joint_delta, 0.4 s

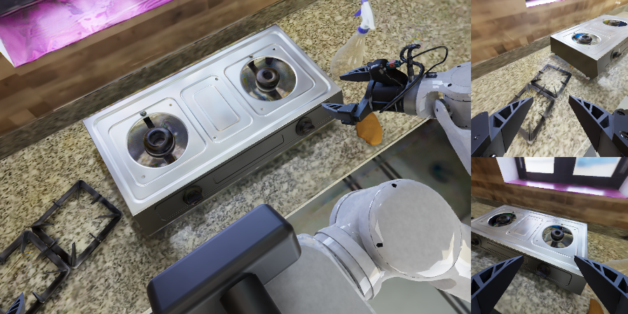R joints 11 56 -6 -128 55 31 47, 262 -420 262, 77 29 -57, 37 -93 3, 89. L joints 134 -55 -154 -127 -16 39 -77, 278 371 208, 61 -42 -67, -60 -80 -5, 75. Camera 47 5 830, 34 -23 -91, -55 -83 1

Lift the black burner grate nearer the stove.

R500500500500500500500499 L454723779591511410589477
